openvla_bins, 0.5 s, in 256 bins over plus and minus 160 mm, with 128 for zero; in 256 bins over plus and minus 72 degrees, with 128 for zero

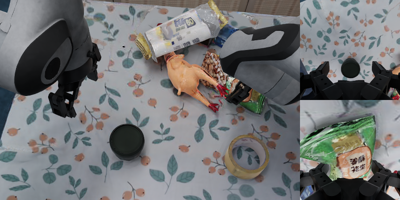R 233 -36 1000, -26 31 92, -52 75 -40, 85. L -138 -10 759, 1 47 88, 40 -81 43, 85. Camera 886, 0 -47 -88

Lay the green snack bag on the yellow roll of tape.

127 129 129 128 128 128 222 128 128 128 128 128 128 255
